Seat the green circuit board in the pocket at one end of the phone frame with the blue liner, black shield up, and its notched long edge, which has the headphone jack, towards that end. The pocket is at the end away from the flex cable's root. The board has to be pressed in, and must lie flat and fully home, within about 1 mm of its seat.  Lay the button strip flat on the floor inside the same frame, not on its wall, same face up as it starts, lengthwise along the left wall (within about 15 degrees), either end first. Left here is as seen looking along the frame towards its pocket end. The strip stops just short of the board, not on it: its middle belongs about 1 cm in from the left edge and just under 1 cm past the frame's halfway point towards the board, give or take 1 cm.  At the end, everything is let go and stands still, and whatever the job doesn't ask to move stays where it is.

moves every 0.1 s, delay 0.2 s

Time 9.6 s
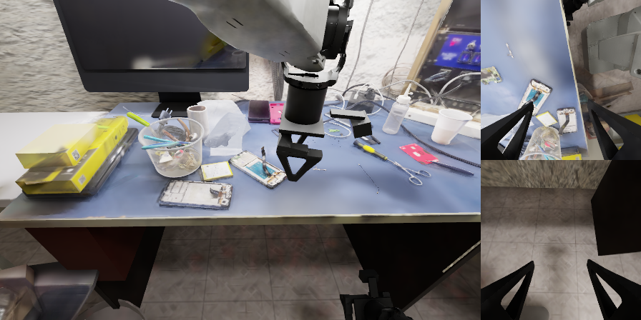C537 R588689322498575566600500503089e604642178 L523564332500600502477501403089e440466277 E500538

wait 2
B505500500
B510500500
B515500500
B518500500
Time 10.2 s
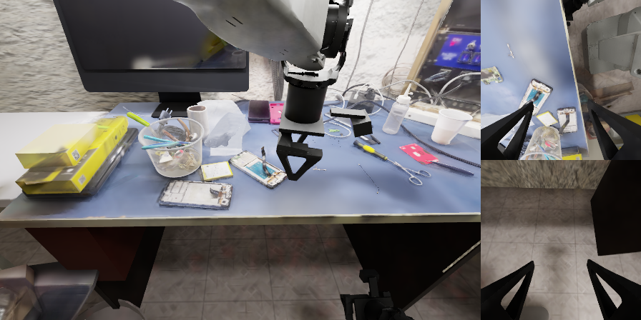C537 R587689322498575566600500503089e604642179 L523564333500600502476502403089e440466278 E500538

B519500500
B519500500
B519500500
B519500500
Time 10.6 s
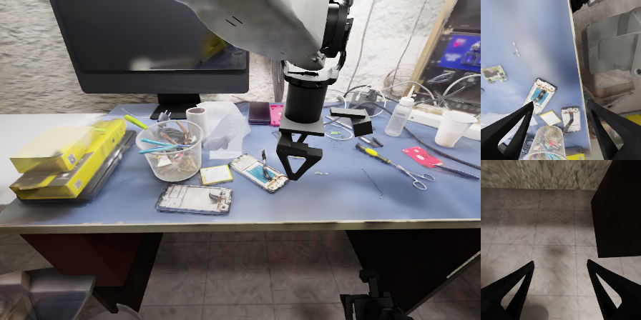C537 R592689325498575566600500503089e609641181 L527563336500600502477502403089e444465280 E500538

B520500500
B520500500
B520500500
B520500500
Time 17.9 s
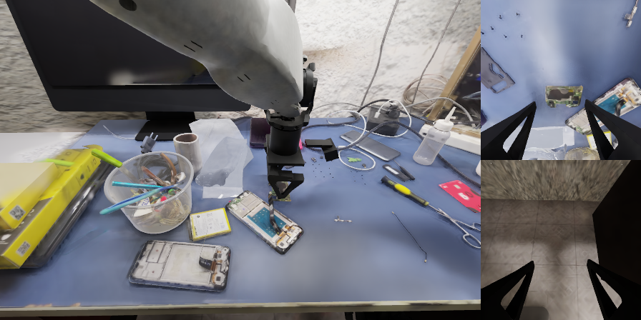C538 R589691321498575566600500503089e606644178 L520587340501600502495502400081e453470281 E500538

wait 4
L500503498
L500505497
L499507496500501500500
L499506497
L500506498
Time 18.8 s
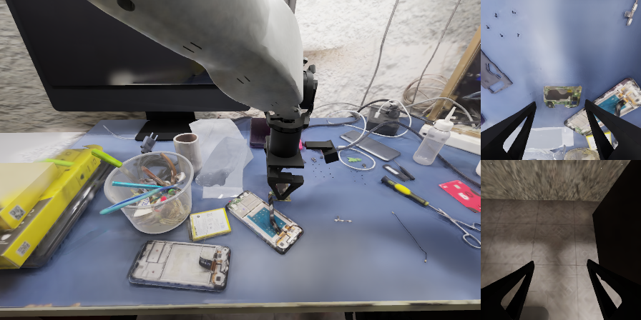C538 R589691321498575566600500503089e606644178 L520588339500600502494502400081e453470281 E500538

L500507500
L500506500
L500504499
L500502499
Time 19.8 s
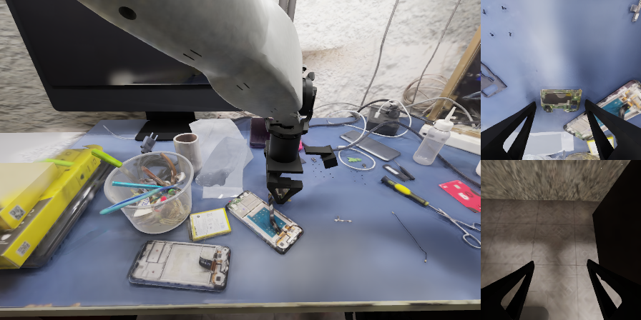C538 R589691321498575566600500503089e606644178 L520591339501600503494503400081e453470282 E500538

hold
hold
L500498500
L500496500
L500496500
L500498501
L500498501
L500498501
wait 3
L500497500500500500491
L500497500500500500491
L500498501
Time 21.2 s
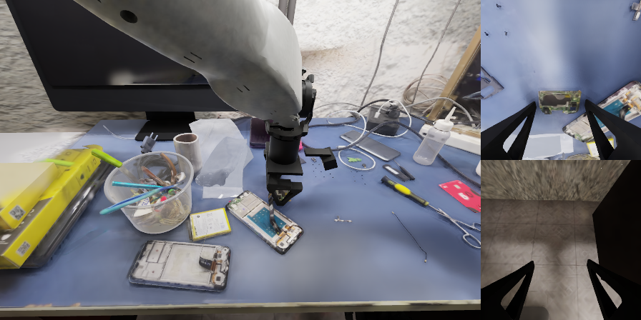C538 R589691321498575566600500503089e606644178 L520590338500600502494502400074e453471282 E500538

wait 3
L500502500
L500505500
L500505500
L500503500
L500502500
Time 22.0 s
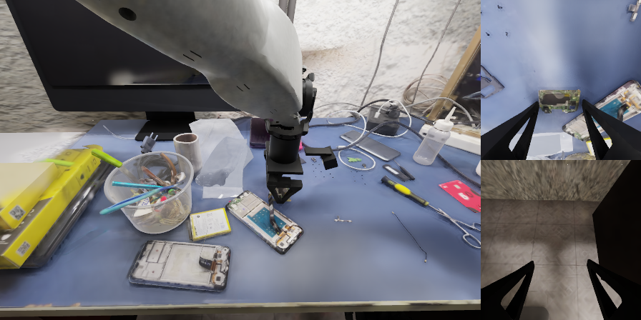C538 R589691321498575566600500503089e606644178 L520590338500600502494502400072e453470282 E500538

hold
hold
hold
hold
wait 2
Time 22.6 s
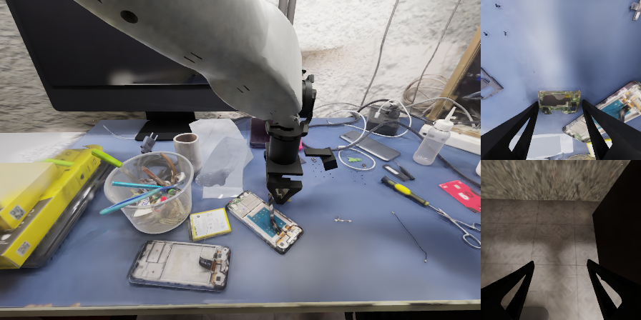C538 R589691321498575566600500503089e606644178 L520590338500600502494502400072e453471282 E500538

L500498500
L500496500
L500496500
L500497500
L500498499
L500498500
L500498500
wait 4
L500500500500500500484
L500500500500500500484
L500500500500500500492
L500500500500500500493
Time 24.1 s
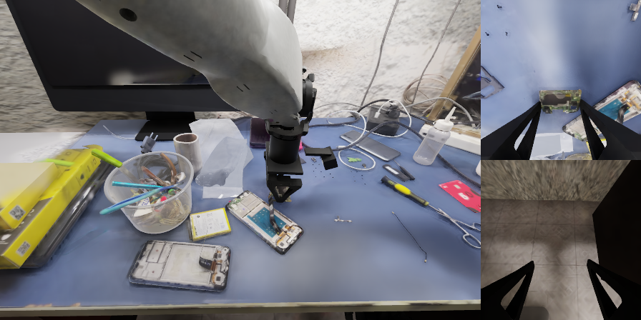C538 R589691321498575566600500503089e606644178 L520590338500600502494502400063e453470281 E500538

L500500500500500500493
hold
L495488503500504500490
L490475505500509500490
L483479509501513500490
L478489512502516499490
L477498504501517499490
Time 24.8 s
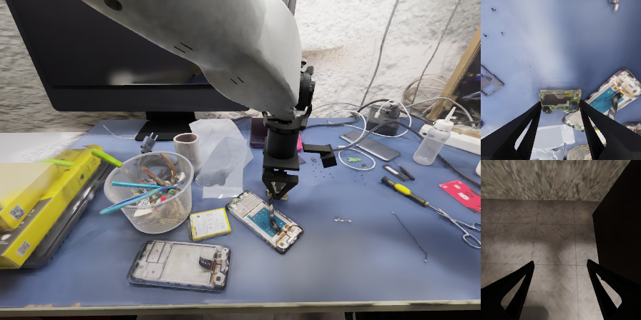C538 R589691321498575566600500503089e606644178 L516584340500600503478503403063e450468279 E500538

L478502496499517500490
L481501487499518500490e476500494
L483498484500518500490e474499491
L489498488499510499490
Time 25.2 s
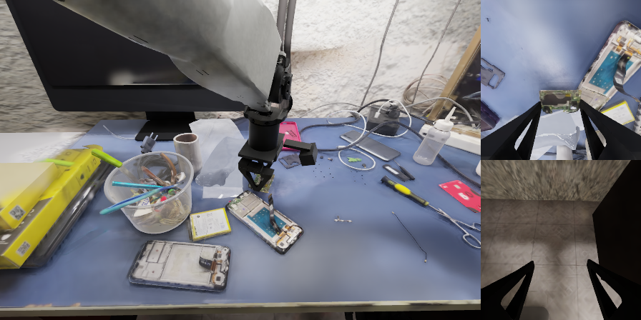C538 R589691321498575566600500503089e606644178 L508585340500600503456503410063e444468277 E500538

L492498489500509499490
L492499488500511499490
L490498487500511500490
L493498492500506500490
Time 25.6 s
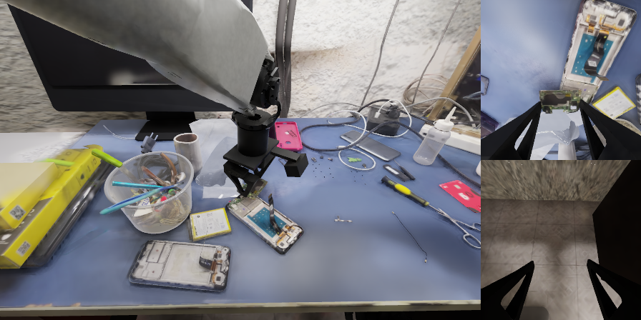C538 R589691321498575566600500503089e606644178 L504584334501600503442503419063e438467275 E500538

L494502495500504500490
L495505495499504500490
L495506495499504500490
L496506496500504500490
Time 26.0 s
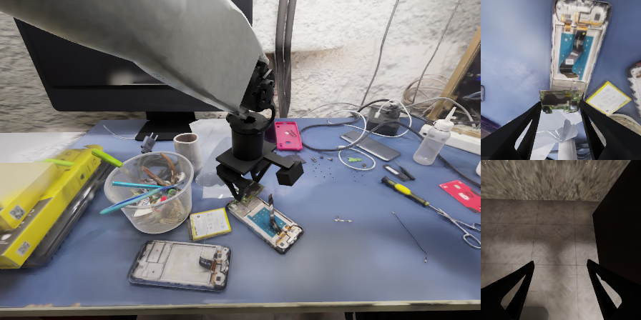C538 R589691321498575566600500503089e606644178 L501584331501600502435502424063e435466272 E500538

L496506495500504500490
L495507494499504500490
L497504496
L499502499
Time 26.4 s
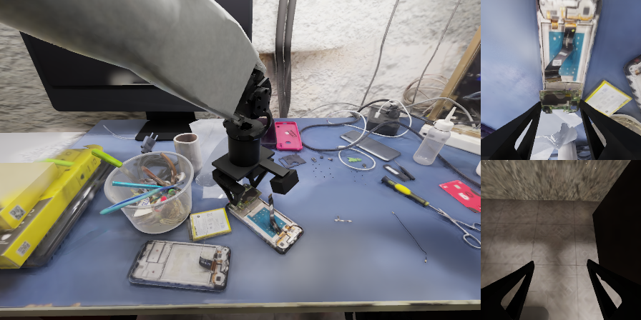C538 R589691321498575566600500503089e606644178 L500586330501600502431502428063e434467272 E500538

hold
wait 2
L500504499500502499490
L501506498
L501505498
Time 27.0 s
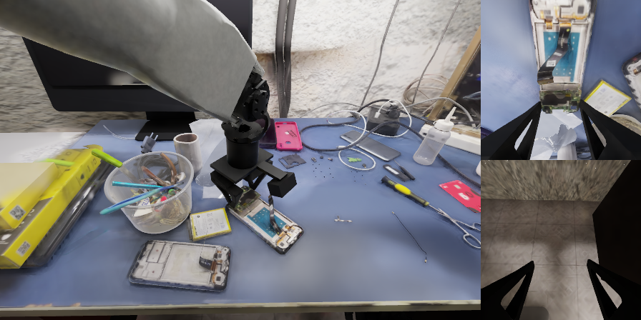C538 R589691321498575566600500503089e606644178 L500586330502600502430503429063e434467272 E500538

L500504498
hold
hold
hold
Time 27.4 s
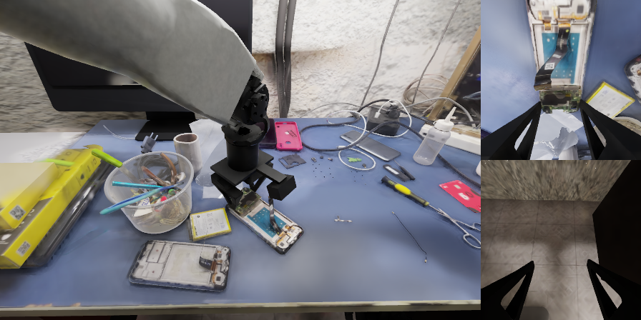C538 R589691321498575566600500503089e606644178 L500588329502600502429503429063e434467273 E500538

L500503500
L500504500
L500504499
L499504499
L499505500
L499506500
L499505500
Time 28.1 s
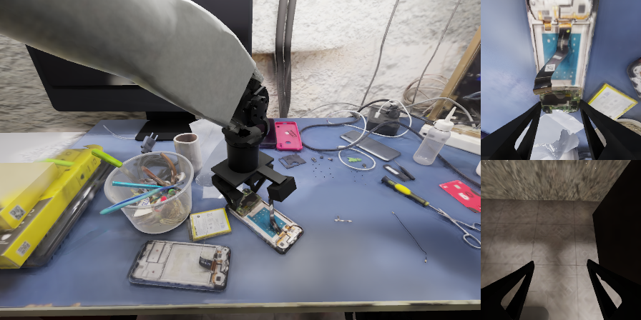C538 R589691321498575566600500503089e606644178 L500589329503600502429503429063e434468274 E500538

L499503499
hold
hold
hold
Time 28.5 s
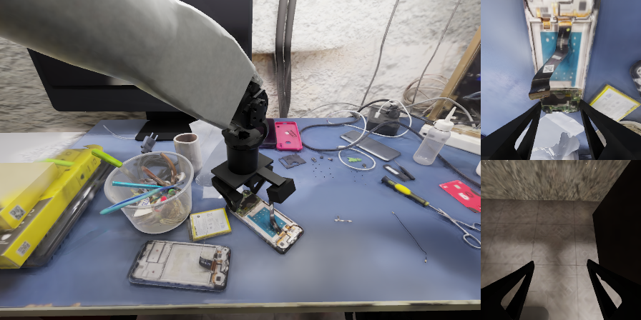C538 R589691321498575566600500503089e606644178 L500589329503600502429503429063e434468274 E500538

L500501500500500501514
L500501499500500501511
L499501499500501501508
L498500498
L499497497
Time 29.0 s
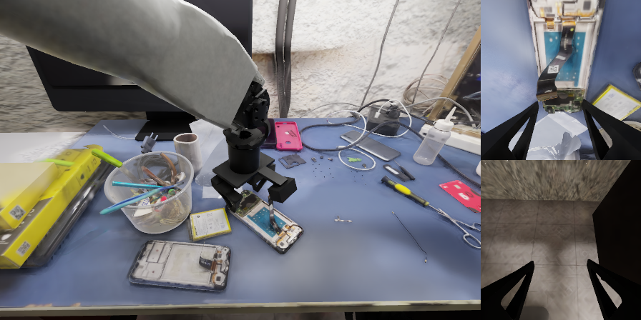C538 R589691321498575566600500503089e606644178 L501589330503600503429504429073e434468274 E500538

L501494497
L502491498
L504488501
L505489502
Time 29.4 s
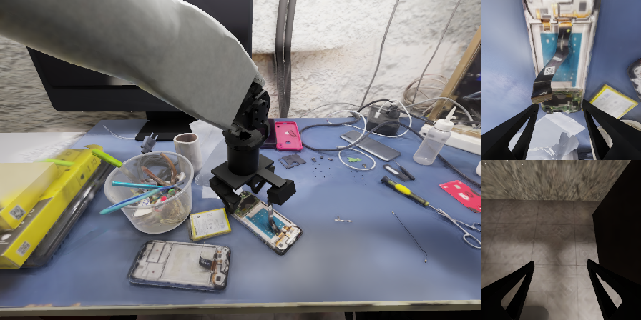C538 R589691321498575566600500503089e606644178 L500589328501600501429501430073e434467274 E500538

L504492503
L504494503
L504494503
L504494503
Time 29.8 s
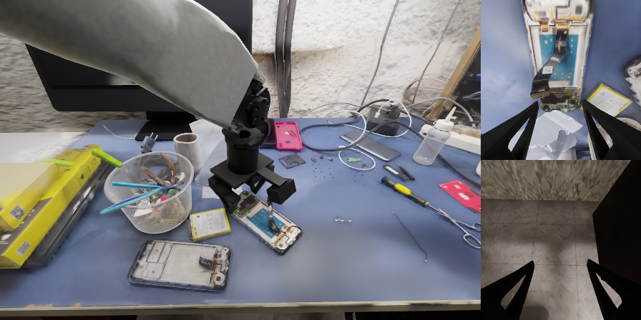C538 R589691321498575566600500503089e606644178 L500588328500600501429501429073e434467273 E500538

L504494503
L504495502
L502497501
hold
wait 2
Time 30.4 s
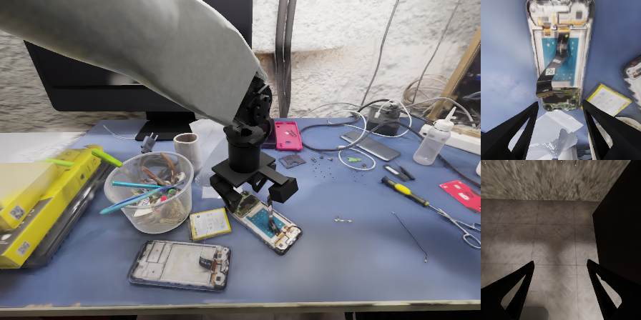C538 R589691321498575566600500503089e606644178 L500587328501600502429502430073e434467272 E500538

L500500500500500499460
L500500501500500499460
L500501501500499500461
L500503500500500500481
L500505500
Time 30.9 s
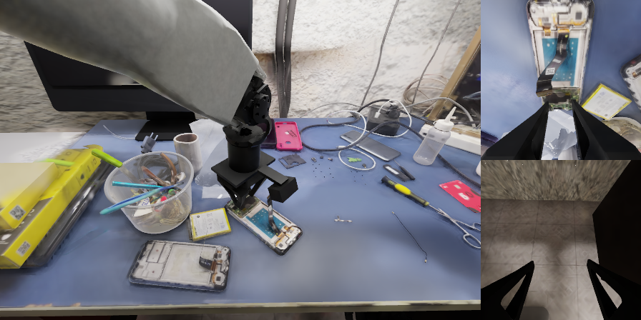C538 R589691321498575566600500503089e606644178 L500587328501600501429502430023e434467272 E500538

L500506500
L499506500
L499507500
L499507500
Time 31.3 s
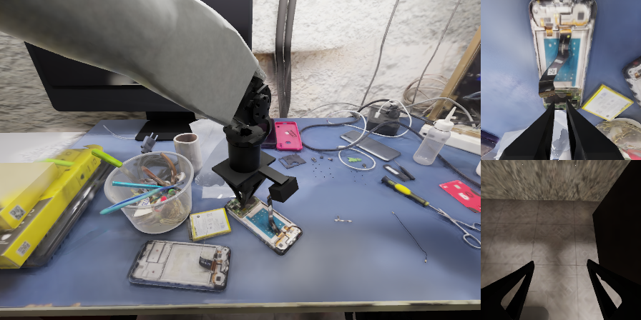C538 R589691321498575566600500503089e606644178 L501588328502600502429503430018e434467273 E500538

L499507500
L499505501
L499504500
L499503500
